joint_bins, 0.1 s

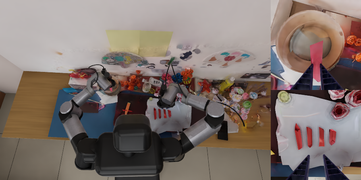R joints -90 -82 89 -120 -95 70 -33, 296 -257 135, 0 0 -100, 0 -100 0, 28. L joints -68 48 -51 -86 61 82 30, 503 168 121, 32 -1 -95, 17 -98 7, 15. Camera 7 -46 1308, 35 1 -94, -3 -100 -2

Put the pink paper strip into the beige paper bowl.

128 128 128 128 128 128 128 68 127 127 128 134 125 124 128 0
